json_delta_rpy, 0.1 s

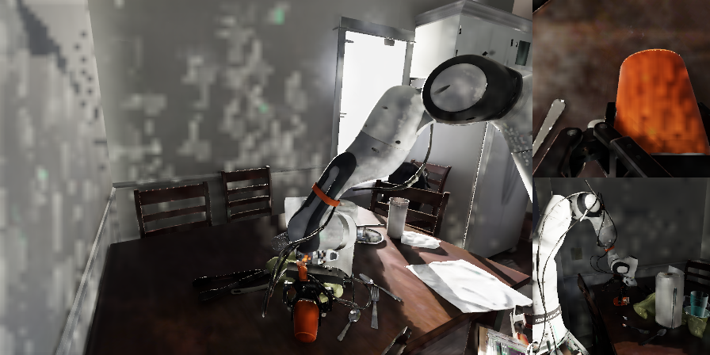R 482 11 42, -12 26 -96, 90 44 1, 73. Camera 200 573 604, 59 -77 -23, -79 -61 1

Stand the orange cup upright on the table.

{"arm": {"position": {"x": 0.5, "y": 1.3, "z": 1.9}, "rotation": {"roll": -3.2, "pitch": -1.1, "yaw": -2.1}, "grip": 0.37}}
